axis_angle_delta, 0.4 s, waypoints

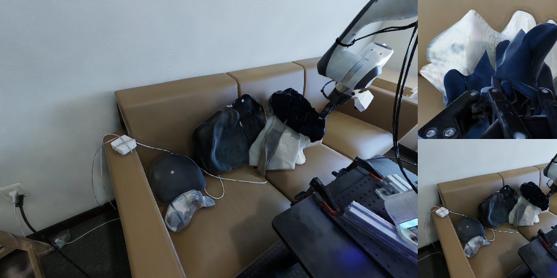R 440 -263 312, 15 -4 -99, -26 96 -8, 33. Camera 96 576 760, 64 -38 -67, -46 -89 6

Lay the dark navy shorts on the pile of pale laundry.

position: 0.0 -0.1 -0.6; rotation: -0.63 0.36 -0.69 0.3; gripper: 0.0
